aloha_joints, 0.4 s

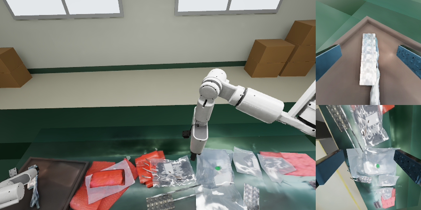R joints -15 87 19 -67 68 99 -18, 428 -148 295, 1 1 -100, 98 -22 1, 86. L joints -83 -89 65 -93 5 42 -11, 415 711 85, 61 38 -70, 53 -85 0, 94. Torso joints 368. Base. Camera 58 2 879, 75 1 -66, 0 -100 -1
[-1.456, -1.559, 1.141, -1.616, 0.084, 0.725, -0.200, 1.00, -0.263, 1.514, 0.332, -1.171, 1.191, 1.736, -0.319, 0.91, 0.368, 0.000, 0.000, 0.000]

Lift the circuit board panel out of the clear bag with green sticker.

[-1.456, -1.559, 1.141, -1.616, 0.084, 0.725, -0.200, 1.00, -0.310, 1.340, 0.229, -1.211, 1.220, 1.577, -0.012, 0.91, 0.368, 0.000, 0.000, 0.000]
